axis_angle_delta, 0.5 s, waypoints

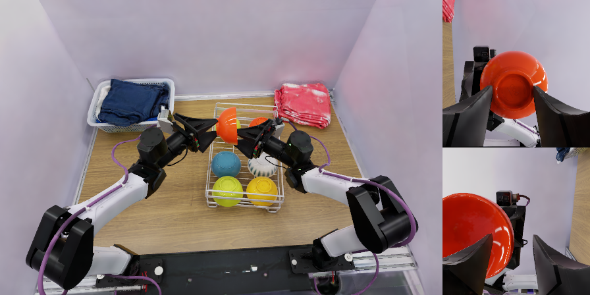R 332 -53 264, 62 78 6, -1 8 -100, 50. L 334 21 313, 68 -74 4, 3 7 100, 52. Camera -134 25 896, 56 -3 -83, -6 -100 0

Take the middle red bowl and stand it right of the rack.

right position: 0.1 -0.1 0.0; rotation: -0.50 -0.40 -0.77 1.0; gripper: 5.0
left position: 0.0 0.0 0.0; rotation: 0.51 -0.68 -0.52 0.4; gripper: 1.1
